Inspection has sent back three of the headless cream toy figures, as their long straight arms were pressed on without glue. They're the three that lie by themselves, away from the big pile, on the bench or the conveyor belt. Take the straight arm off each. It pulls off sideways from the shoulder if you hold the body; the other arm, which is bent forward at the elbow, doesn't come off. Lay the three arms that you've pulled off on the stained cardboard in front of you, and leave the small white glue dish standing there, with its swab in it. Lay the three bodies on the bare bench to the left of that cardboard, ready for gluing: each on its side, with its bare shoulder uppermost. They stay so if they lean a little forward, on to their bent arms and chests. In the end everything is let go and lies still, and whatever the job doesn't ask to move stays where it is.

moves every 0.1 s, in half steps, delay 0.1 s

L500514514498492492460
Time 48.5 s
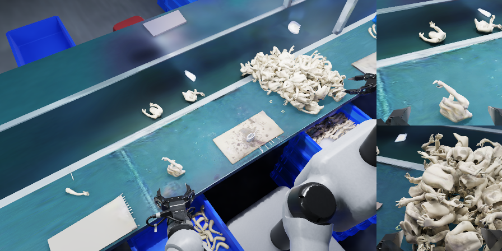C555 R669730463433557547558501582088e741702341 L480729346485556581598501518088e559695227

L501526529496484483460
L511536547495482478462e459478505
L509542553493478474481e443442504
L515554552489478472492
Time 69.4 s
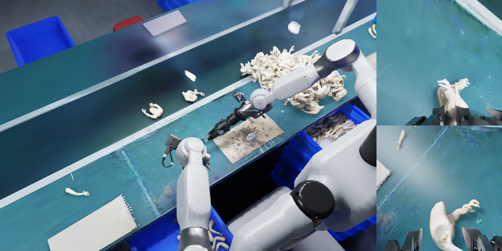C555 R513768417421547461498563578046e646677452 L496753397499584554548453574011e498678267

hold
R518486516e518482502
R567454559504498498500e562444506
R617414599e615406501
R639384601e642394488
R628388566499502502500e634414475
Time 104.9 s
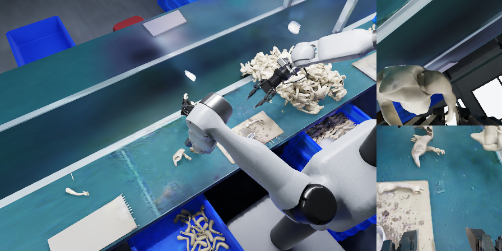C555 R564748453435571472453493588054e682645443 L490749463474523594414450489012e507647359

R479480508488498500500 L556476493505520527490e489500484
R481484512494498499500 L542486493503514514490
R480482513494500499500 L542486493502514515490
R476476508489498498500 L556476493505520527490e489498484
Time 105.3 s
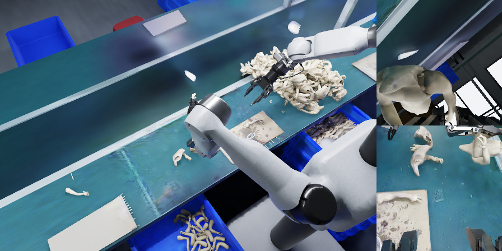C555 R561745454436569466452498588054e678645445 L499745461483518597421438497012e506647357

R482482510 L544488494501514517490e475508468
R481482512494500501500 L538484493503512514490
R479478508488498500500 L561478493504520524490
R480484509494498499500 L544486494502514515490e487504480
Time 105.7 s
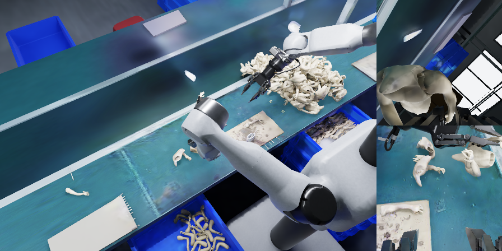C555 R557740455438567460450505587054e674645446 L509740460493513599432426504012e504647354

R480484513496500500500 L542486493504514517490e480506471
R476478508488498500500 L553476491506520525490
R480482509493500500500 L544486494502514515490
R484486511496500500500 L540482497504514517490
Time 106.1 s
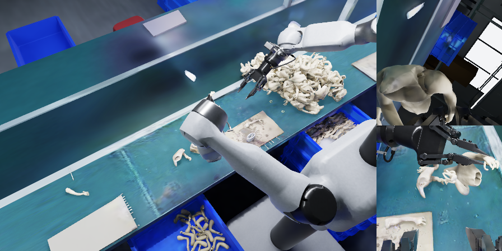C555 R553737456439565455449510585054e668647447 L519737458503510599445417510012e504645352

R484484507494498499500 L556478493505520527490e507484500
R484486507 L541486495503514518490e505488496
R487488506497500501500 L534486495503512514490
R488488504494500501500 L538484496504514517490
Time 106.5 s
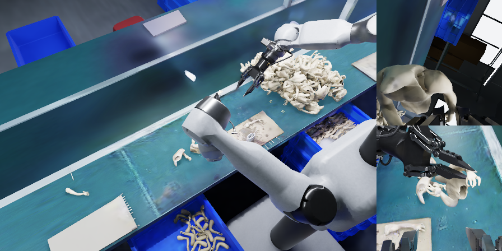C555 R551734457439564453448513584054e665647447 L528733457513508599458410513012e505643352

R487490506496500500500 L536484495502512515490
R490492505496500500500 L528488496501510513490
R489490503 L525492497503508511490
R491492504497500501500 L520494498502506508490
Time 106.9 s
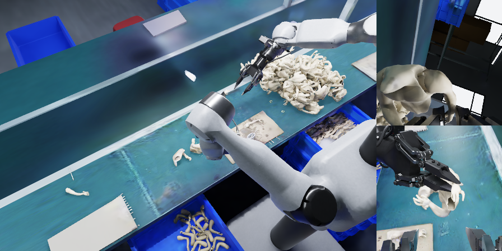C555 R549732458440562450448516584054e663648448 L534730456521508598468406514012e508639353

R492492502 L518496497500506507490
R493496503498500499500 L513496499500504507490
R494496501 L510496499501504506490
R492494502497500501500 L510498499501504506490
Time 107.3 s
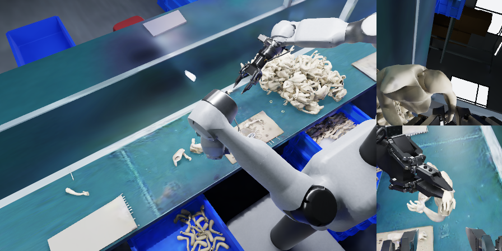C555 R548731458440562449447517583054e661649448 L537729456524508597473405514012e509638354

R492494502 L510498499500504504490
R493496503498500499500 L512496500500504504490
R496496500 L510498499
R494498501 L506500499
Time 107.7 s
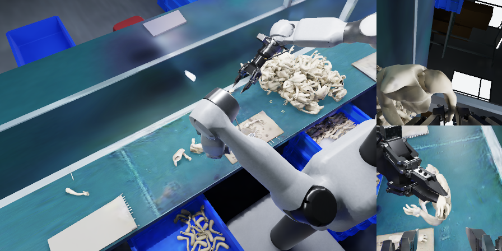C555 R548730458440561448447519583054e660649448 L539728455526508596476404514012e510637354

hold
hold
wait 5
R486506492493496512491
R472514485485492524491
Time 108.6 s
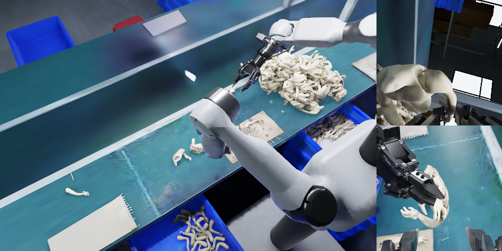C555 R546730458439560447446518582053e659651449 L539728455526508596476404515012e510636354

R470528484482492524494
R467526484485492524500
R465522480492496514500
R467524474
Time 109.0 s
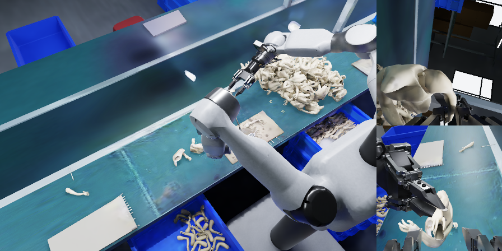C555 R540734454435543438439518577046e655663452 L539728455526508596476404515012e510636354

R471514475
R478512475
R486510482
R490506486
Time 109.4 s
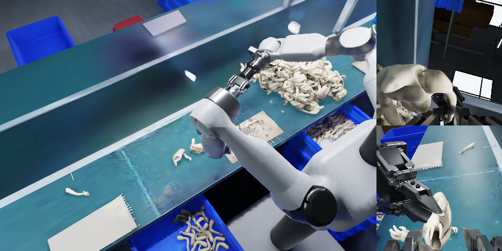C555 R534738449434542438439518577046e652665452 L539728455526508596476404515012e510636354

R495502492500498500460
R498502496500498500460
R500500500502500501468
R499500502502500501475
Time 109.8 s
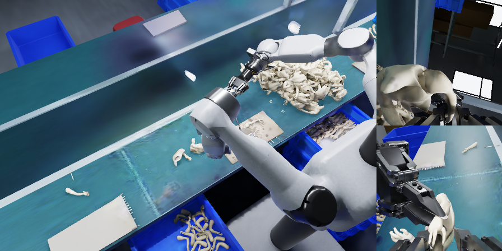C555 R533738448435542437438518576026e650665452 L539728455526508596477404515012e510636354

R499500502500500500475
R501500503500500500475
L498490499
L496482500
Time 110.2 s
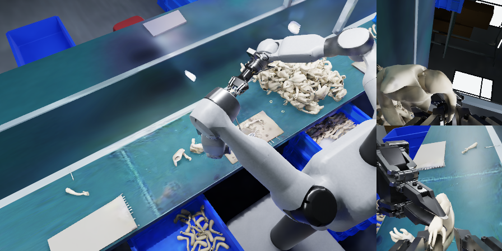C555 R533738448435542437438518576026e650665452 L539728455526509596477404515012e510636354

L494472499
R502504501 L492468497
R505510503 L494468499
R506516506 L494470501
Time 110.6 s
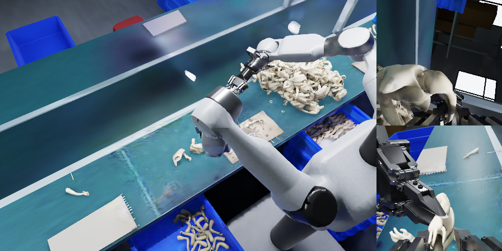C555 R532735447434540436437517576026e650665452 L538725454526511596477404517012e511633351

R507520507 L494470501
R507520507 L494474501
R504508500 L496486500e511488502
L494490499e511490502
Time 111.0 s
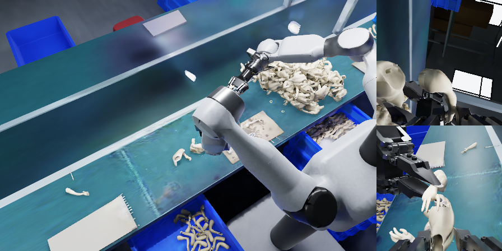C555 R533738448435542437438518576025e650666452 L538721455526509596477404515012e512630349

L496490500
L494490499
L496494500
L496498500
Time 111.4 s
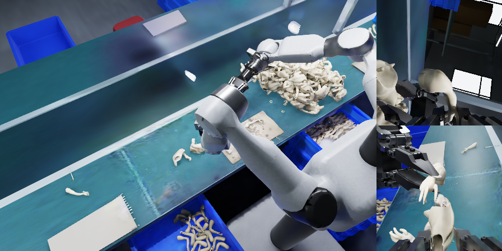C555 R533738448435542437438518576025e650666452 L538719454527508596477404515012e513628349

L496500500
L496500500
L496500500
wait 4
R492514476508498505490 L482514479495500497490
R481530451517494511490 L467528458487500494490
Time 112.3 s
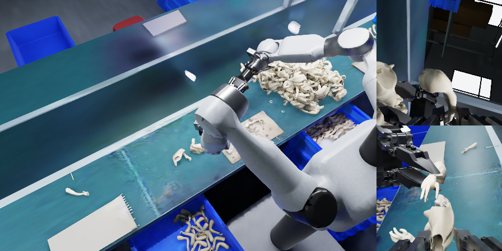C555 R533739448434542438438516577025e650665452 L537719454526509596476404515012e513628348

R490524449509492508490 L471524468489498495490
R490526449508494505490 L472520469489500495490
R481534448515494510490 L468528457485500493490
R481536429517490511490 L454532450485498493490
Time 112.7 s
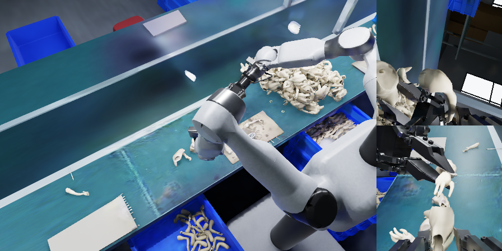C555 R529744440433544441435503576025e650664452 L531724446527517595472407524012e511627344

R490524451510494506490 L472520469490500496490e480502464
R492524453510494506490 L470520469490500496490e479504458
R483532447517494511490 L466522460488500493490
R482538427517490511490 L454530452484498492490
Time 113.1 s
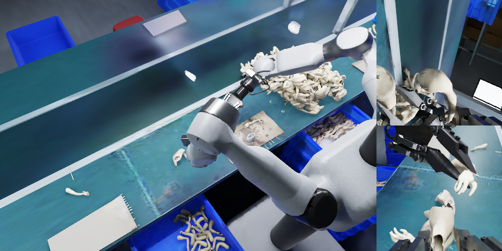C555 R525749431432546443432490573025e648664451 L525730438528524593467411533012e508627336

R491524450508492505490 L470520472489498498490e482506458
R491524454508494505490 L469518471491498499490e476510447
R483534447515494510490 L466522460488500493490
R483538426517490511490 L456530454485500493490
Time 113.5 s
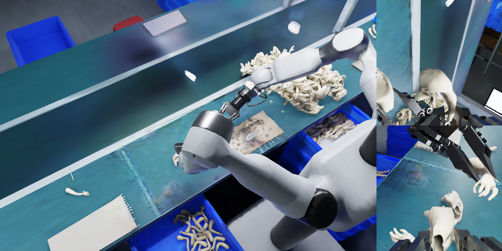C555 R521755421431548446430477568025e644664450 L518735429529532590463417541011e505628328

R491526450508494505490 L469520471490500496490e480514450
R492526453508494505490e492520502 L469520471490498496490e477520436
R483534447517494511490e486526500 L462520462490498494490
R482534427514492511490 L455526455485498493490
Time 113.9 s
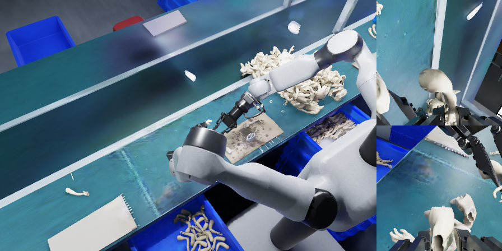C555 R518761412430550448429465561025e640665450 L512741421531539587460423549011e501630319

R491520450507492507490 L467520470490498496490e485518448
R494522461507494504490 L469518471490500496490e477534420
R487528464512496507490 L462522462488500493490
R489536446512494507490e482534498 L452520460488498493490
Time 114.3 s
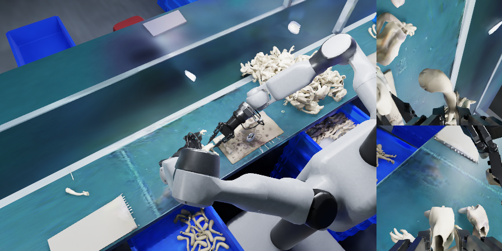C555 R514765403429550450430455555025e635668449 L506747412533546582456431557011e498635307

R496524465505496503490e499534502 L467510477493498496490e488544424
R499518478 L466510479495498497490e493538439
R497524493502500501490 L463520465489498495490
R500522493 L467514474490498496490
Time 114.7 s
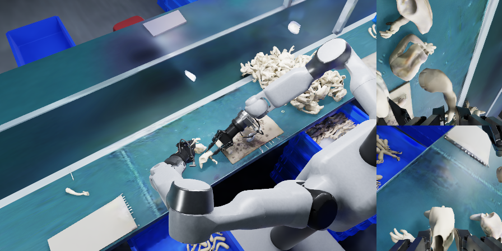C555 R513770397429550450430451551025e633674449 L499752405535552578453438562011e496643293

R501520494e507528504 L483502494e497540451
R501522498e510534504 L495496504e497546448
R501516498498500499516 L496492507
R500504500500500500516 L497494505
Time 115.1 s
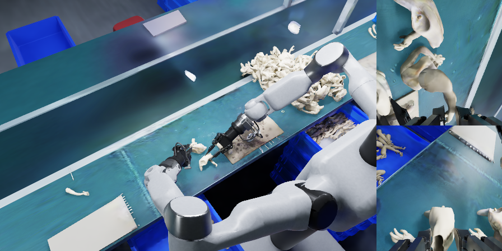C555 R513774396429550450429451551026e634678449 L496754402535553577451440564011e495650286

R500500500500500500513 L498498503
hold
hold
hold
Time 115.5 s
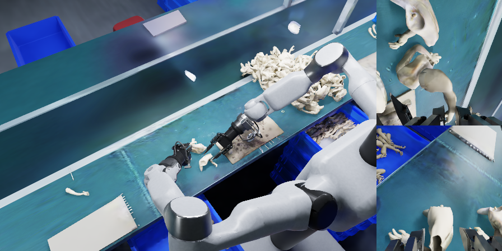C555 R513775397429550450429451551040e634678449 L496753403535553577452440564011e495650285

hold
R513490506
R525478516
R538468526 L525502516497500498490e497524482
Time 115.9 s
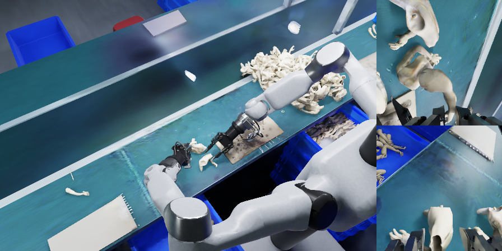C555 R515773398429550450429451551040e636677450 L496753403535553577452440564011e495650285

R545466526 L552502530492500495490e495524492
R529478514 L547492527496502495490
R530484512 L547498527493502496490
R542482517 L555506532490500494490e492498528
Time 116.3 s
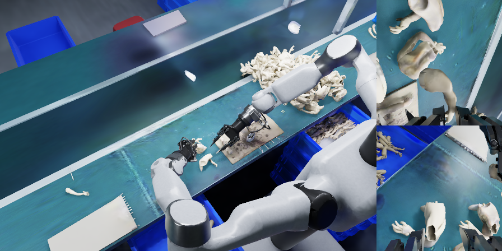C555 R521767403429550451430451551040e644672451 L503753407536556575450444566011e495653285

R546480529 L571504537488502493490e490498534
R528488513 L547502522493502496490
R535490515 L547506522495504497490
R552486523 L554514531490500494490
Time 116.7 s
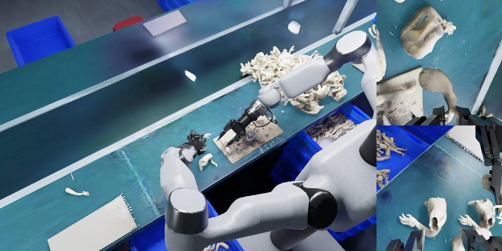C555 R528764407429550450429451551040e651668452 L513755413538560571448450570011e493651291

R559484537 L569512536488502493490
R536490518e542498500 L544508520493502496490e497494536
R538490519e545500500 L542512519492502497490
R552484523 L553520528489500495490
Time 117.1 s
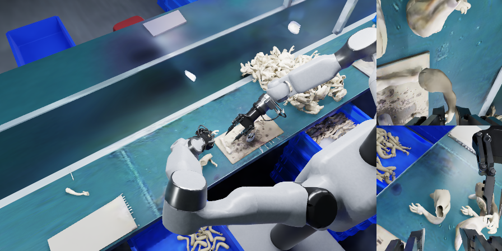C555 R538761413429551450429451551040e662666452 L522757419540563567446457572011e492649302

R560482535 L568520538490502494490
R536492518 L542516519495502497490
R536492518 L540518518493502496490
R551486525 L550528526489500495490
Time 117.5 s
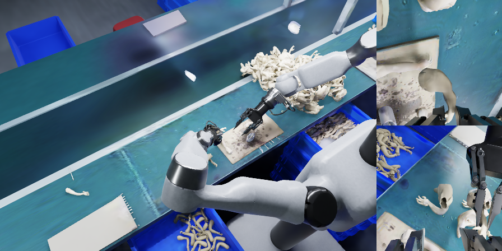C555 R547758418429550450429451551040e672664451 L531760425542565563445463575011e492648313

R561484538e572504486 L560530535489502495490
R536490518e550512491 L538518522495502497490
R532486517 L535520520495502497490
R550484522 L544530528490500496490
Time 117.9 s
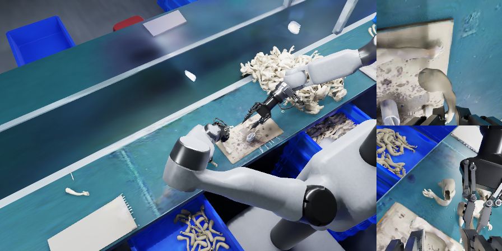C555 R557755424429550450429451551040e683664449 L541765430544568559444470577011e493648325

R560482540 L559534534489502495490
R536492522 L537522521495502497490
R533490523e542516486 L532526520495500497490
R549486528e555520480 L541538525492498495490
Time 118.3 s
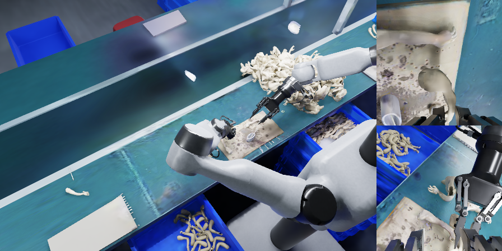C555 R566752429430551450429451550040e691664446 L549771435546570555444476579011e495651336

R535488524 L537528521495502497490
R511496509 L515526510
L506528506
L508528503
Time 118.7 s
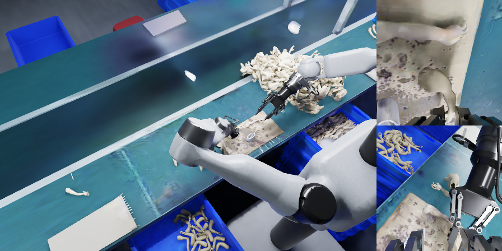C555 R572750433429551450429451551040e698666444 L554777438547571552443479580011e496655344

Re511518497 L504522500
Re511518497 L502512501498500499516
L502504501498500499516
L503500502500500500513
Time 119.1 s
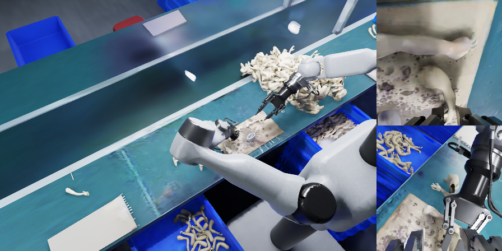C555 R572750433429550450429451551040e699668444 L554781438548571552443480580018e496657346

hold
hold
hold
hold
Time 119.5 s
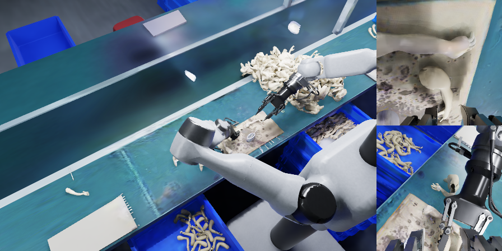C555 R572750433429550450429451551040e699668444 L554781439547571552443480580026e496657345

L490480486
L476460473
L462448467
L464450468
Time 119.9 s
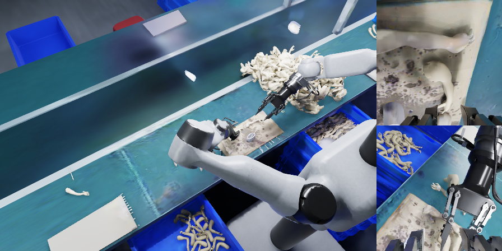C555 R572750433429550450429451551040e699668443 L552776435548571552443480580026e495654341

Re508516498 L470458472
Re509518496 L483460485502500501540
L493464496500500500540
L497468501500500500540
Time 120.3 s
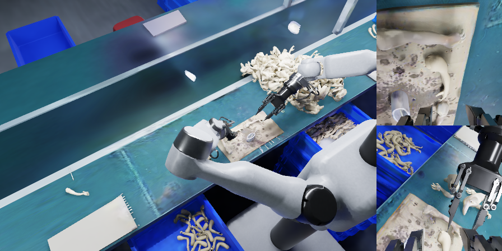C555 R572750433429550450429451551040e700670443 L548767431548571552443480580047e494648331

L497474501502498501523
L497478501500498500512
L497482501
Re509518496 L496484502
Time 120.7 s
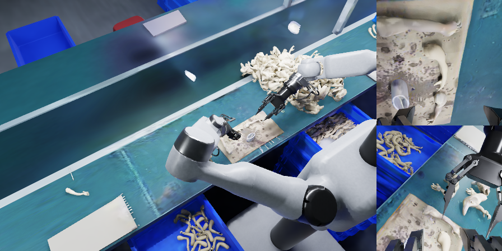C555 R572750433429550450429451551040e700670443 L548763431548571552443480580079e495646329

Re509520496 L497486501
L497486501
L497486501
L497488501
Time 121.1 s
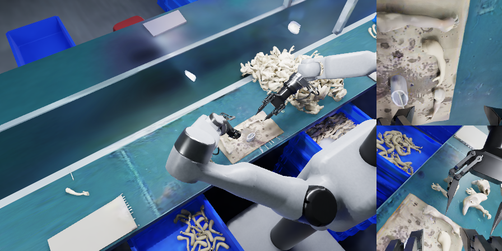C555 R572750433429550450429451551040e701672443 L548760431548571552443480580080e495645328

L499490502
L499494502
L497496501
hold
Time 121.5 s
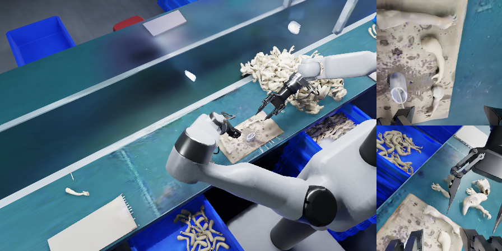C555 R572750433429550450429451551040e701673443 L548759431548571552443480580080e495644327

hold
hold
hold
hold
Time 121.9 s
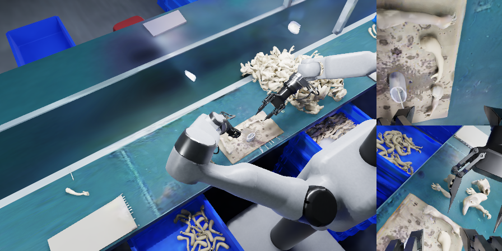C555 R572750433429550450429451551040e701673443 L547759431547571552443480580080e495644327

hold
hold
hold
hold
